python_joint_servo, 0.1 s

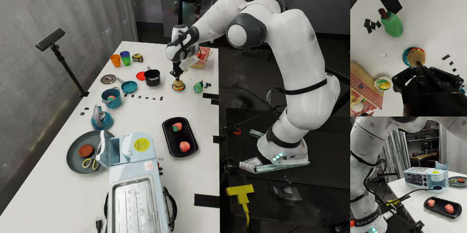R joints -34 43 -10 -95 12 139 -11, 512 -459 83, 2 0 -100, 62 79 1, 2. Camera 411 467 823, 8 -63 -78, -99 -13 0
arm.servo_j([-0.586, 0.753, -0.168, -1.657, 0.212, 2.422, -0.194])
arm.gripper.move(0.002)

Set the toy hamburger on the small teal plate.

arm.servo_j([-0.565, 0.697, -0.192, -1.683, 0.185, 2.367, -0.173])
arm.gripper.move(0.043)
